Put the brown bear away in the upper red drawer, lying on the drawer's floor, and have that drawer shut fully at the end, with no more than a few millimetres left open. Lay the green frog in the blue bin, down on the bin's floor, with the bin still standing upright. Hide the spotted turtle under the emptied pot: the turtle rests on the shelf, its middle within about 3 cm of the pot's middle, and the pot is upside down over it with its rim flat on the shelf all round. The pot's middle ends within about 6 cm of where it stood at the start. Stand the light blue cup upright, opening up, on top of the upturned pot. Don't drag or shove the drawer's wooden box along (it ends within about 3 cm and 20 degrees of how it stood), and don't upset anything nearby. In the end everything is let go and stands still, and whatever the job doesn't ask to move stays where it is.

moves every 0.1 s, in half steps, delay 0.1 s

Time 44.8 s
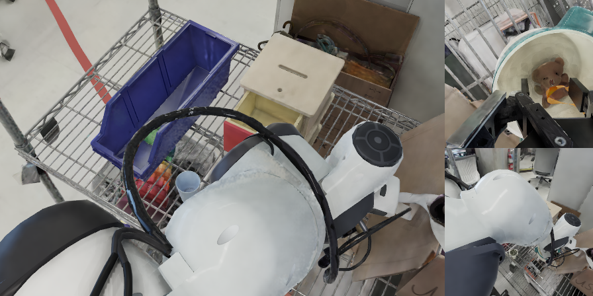C558 R545719347495598517453483586051e480590264

R490482515514500500500
R492482512513500499500
R495484511511500498500
R496484509511500498500
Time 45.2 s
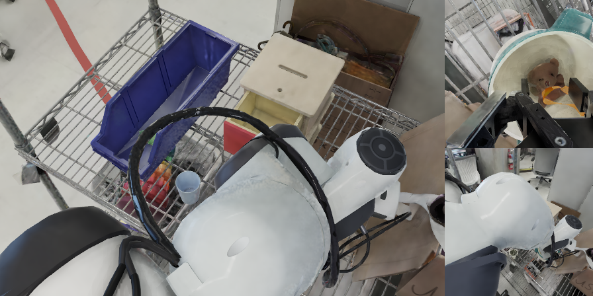C558 R544719348494598520454479586051e481590262

R497484508509500497500
R498486503508500498500
R497488501
R498494499
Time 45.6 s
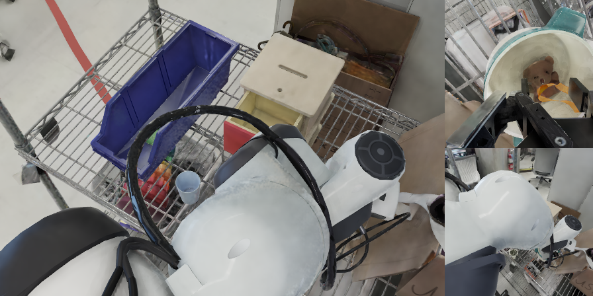C558 R544718349495597524454477585051e481588262

hold
hold
R501502503
R501502503
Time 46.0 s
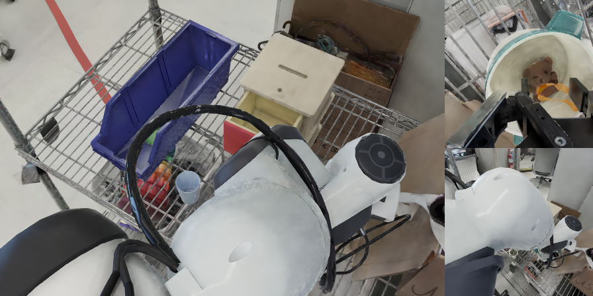C558 R544717348495597525453476585051e481587261

R502502504
R502502504
R502502504
R502502504
R502502504
R502502504
R503502502499496497495
R503504502499492494495
R505504503499486487500
R506506502499480484500
R504510498497476479500
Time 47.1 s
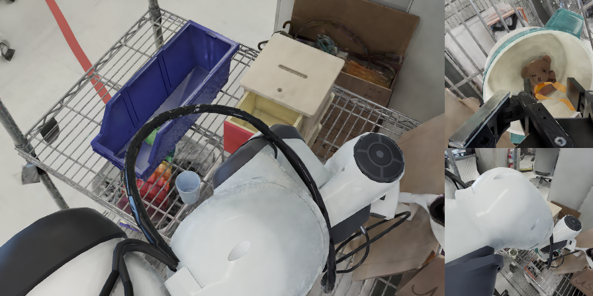C558 R544717349496597525450476583045e481587261

R506512492494474477500
R506514487495472475500
R505512486495470475500
R505508486495472475500
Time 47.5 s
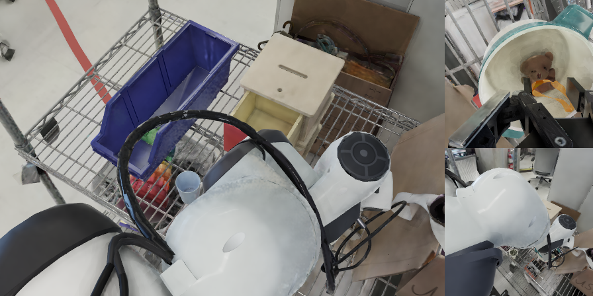C558 R544718350502597526439481576045e480587262

R506506485494472477500
R503504485493476478500
R503504485494478481500
R502506487496484485500
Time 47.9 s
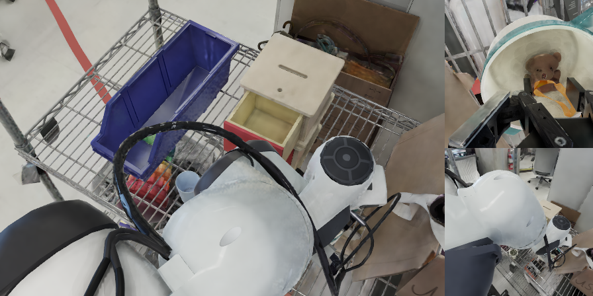C558 R545719350508596526428487569045e480587263

R502510487496486488500
R503518488497490491500
R505526489496494492500
R505528493495496494500
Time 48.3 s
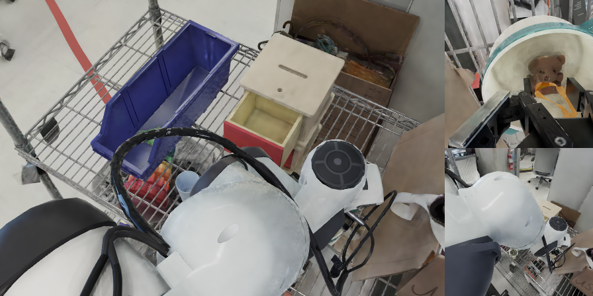C558 R545720350511596527425490565045e480587263

R505528496496496495500
R507524500496496495500
R511522502496496495500
R513522506497496493500
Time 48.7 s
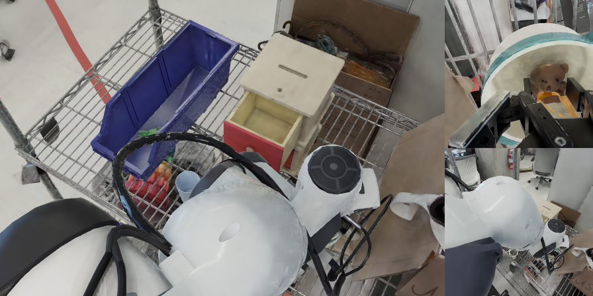C558 R545723349511596526424491565045e480589264

R514524512497496493500
R512522511499496494500
R512518508498498496500
R511514505
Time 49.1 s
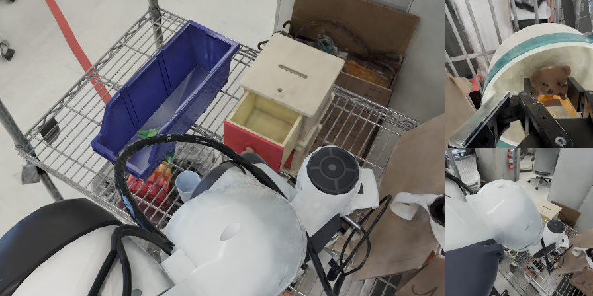C558 R545725350511596526424491564045e480590265

R509512504
R508510503
R508510503496498495500
R506508502
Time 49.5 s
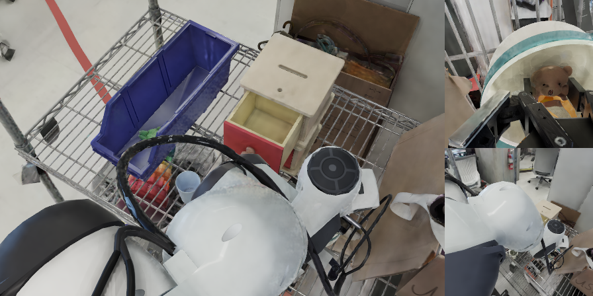C558 R545725350512596526424492564045e480591265

R504506501
R503504502
hold
hold
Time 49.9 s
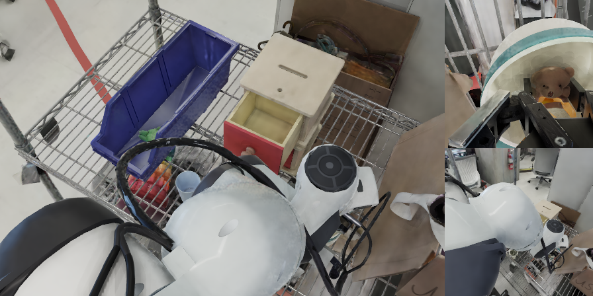C558 R546726351513596525423494563045e480592266

hold
hold
hold
R498500499502500501460
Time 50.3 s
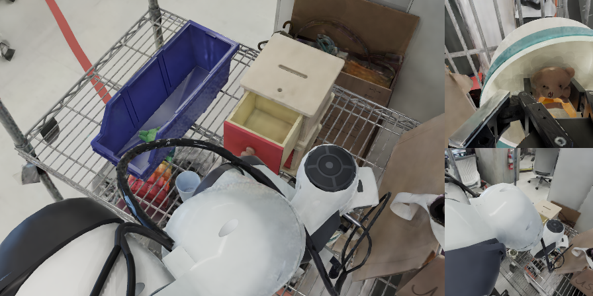C558 R546726351513596525423494564045e480593266

R498500499502500501460
R498498499502498501460
R498498499502498501464
R498498499502498501464
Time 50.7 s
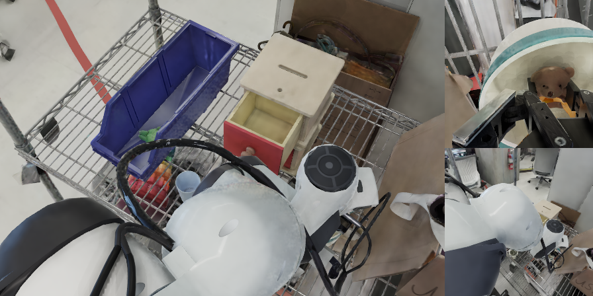C558 R546726351513596525423494564036e480593266

R498498499502498501464
hold
hold
hold
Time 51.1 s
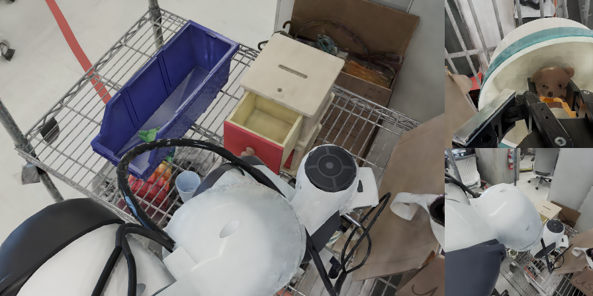C558 R546726351513596525424494564036e480593266

hold
R495472489
R490444483
R485406475
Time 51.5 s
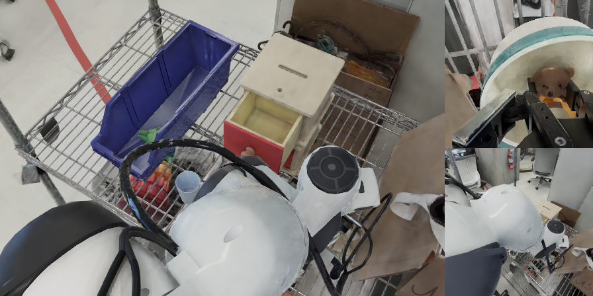C558 R547726351513596526423493564036e480591265

R481376470497500501490
R480344476491496503490
R478328483484494506490
R479312495480492508490
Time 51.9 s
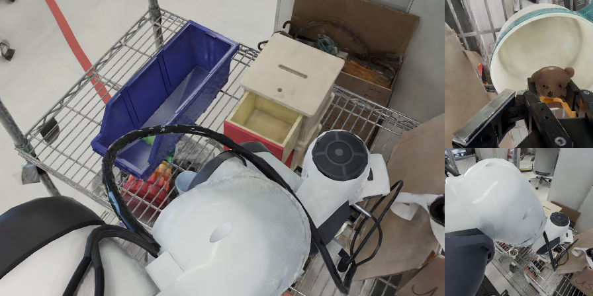C558 R547710350513595527422493563036e478582261

R482304505477490509490
R479312517476488510490
R476324527476488510490
R452362549476488510490
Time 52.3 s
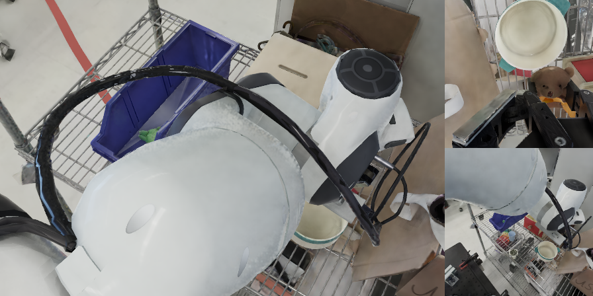C558 R546683352509598518419496559036e471570258

R429396568477488509490
R406440584477488509490
R392470591478490507490
R397490587479494505490
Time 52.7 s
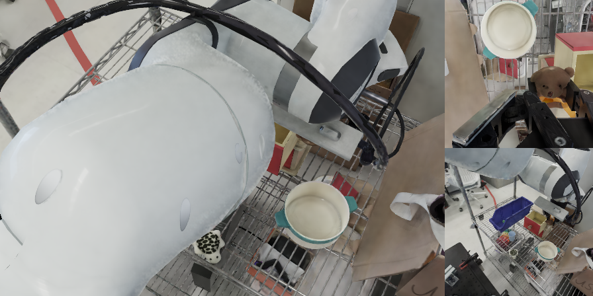C558 R535667361503599510415497552036e465568261

R410502579482498505490
R435504562486500503490
R454500549489502502490
R477496530492504502490
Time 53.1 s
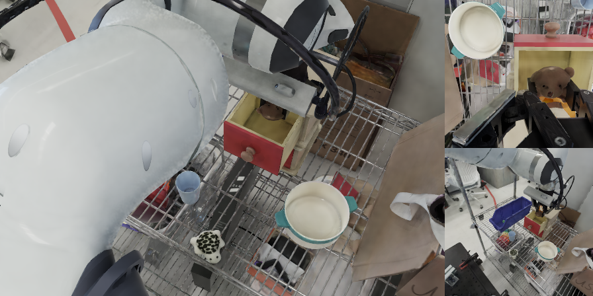C558 R521667372501600503412499548036e462571268

R489494517492506502490
R497494508493506500490
R497494505493506500490
R495494504496506499490
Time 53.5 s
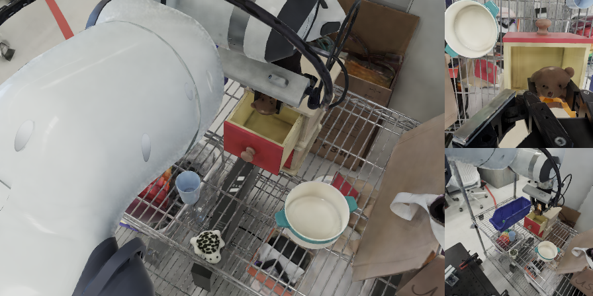C558 R519667374500600502412499548036e462574270

R495492504496506499490
R495494504496504499490
R496496502
hold
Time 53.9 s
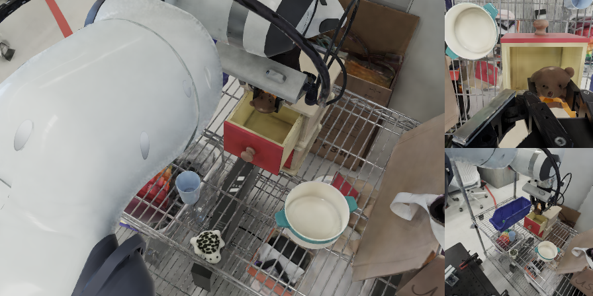C558 R518666375500600500413499549036e462574271

hold
R504502498
hold
hold
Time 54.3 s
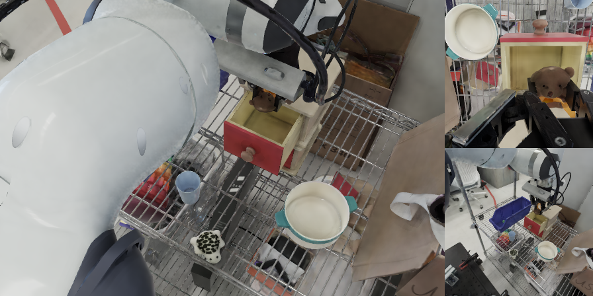C558 R519666375500600499413500550036e462575272

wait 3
R497520498
R495542497
R495564497
R498578499
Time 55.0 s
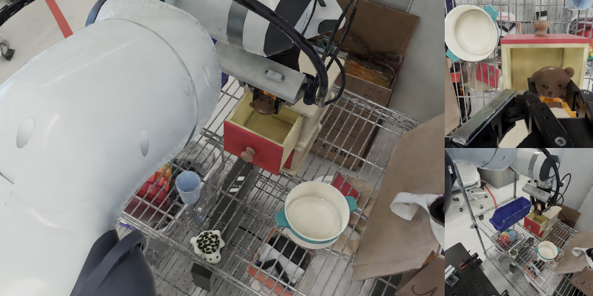C558 R518669375499600499413500550036e462576272

R501584503
R502584504
R502572504
R502560504505500496490
